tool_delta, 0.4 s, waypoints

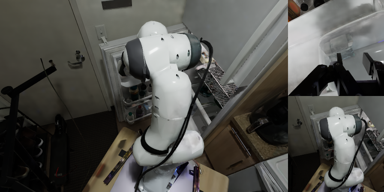R -50 718 831, -14 82 55, -99 -14 -3, 40. Camera 950, 0 80 60, 100 0 0

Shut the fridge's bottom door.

R451530451507500545547
